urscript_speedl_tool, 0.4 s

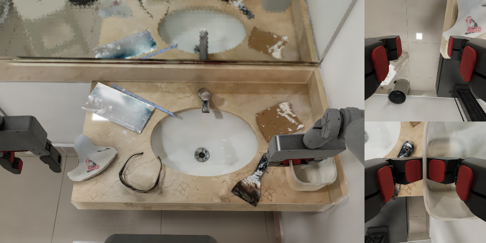R 357 1049 428, 11 97 21, 99 -11 0, 2. L -457 1024 400, -1 100 0, 100 1 -1, 106. Camera 1155, 1 88 48, 100 -1 0

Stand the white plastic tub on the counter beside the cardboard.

speedl(in_tool([-0.020, 0.014, 0.078, 0.00, 0.00, 0.00]), a=5) # right
rq_move(255) # right
speedl(in_tool([0.000, 0.000, 0.000, 0.00, 0.00, 0.00]), a=5) # left
rq_move(0) # left
